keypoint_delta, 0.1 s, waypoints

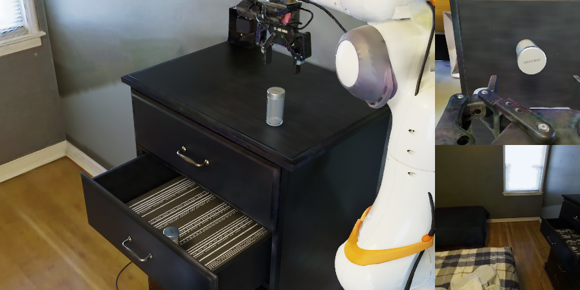R 156 529 1230, 3 100 -1, -69 3 73, 88. Camera 678, 0 52 86, 100 0 0

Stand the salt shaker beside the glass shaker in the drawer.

R496502503494502502493497502
